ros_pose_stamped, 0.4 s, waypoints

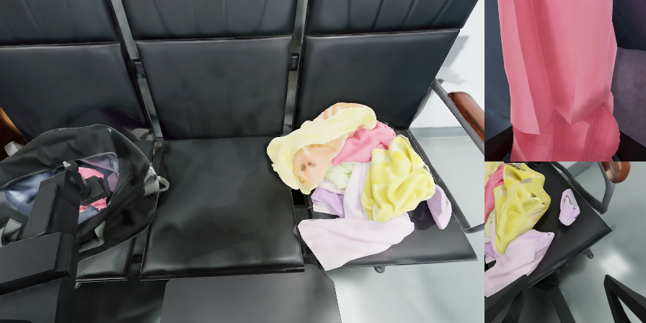R 218 -503 234, 65 -20 -73, -48 -85 -20, 82. L 477 498 33, 17 10 -98, 51 -86 0, 63. Base. Camera 219 24 695, 51 0 -86, 0 -100 0
right_pose: {position: {x: 0.2184, y: -0.5026, z: 0.2341}, orientation: {x: -0.890, y: 0.273, z: -0.366, w: 0.001}}
right_gripper: {position: 0.0822}
left_pose: {position: {x: 0.4767, y: 0.4980, z: 0.0329}, orientation: {x: -0.959, y: -0.264, z: -0.096, w: 0.027}}
left_gripper: {position: 0.0627}
base: {forward: 0.0000, left: 0.0000, turn_left: 0.000}

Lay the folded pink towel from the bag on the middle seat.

right_pose: {position: {x: 0.2184, y: -0.5026, z: 0.2341}, orientation: {x: -0.890, y: 0.273, z: -0.365, w: 0.001}}
right_gripper: {position: 0.0836}
left_pose: {position: {x: 0.4720, y: 0.5014, z: 0.0348}, orientation: {x: -0.953, y: -0.287, z: -0.091, w: 0.033}}
left_gripper: {position: 0.0226}
base: {forward: -0.0002, left: 0.0000, turn_left: 0.000}
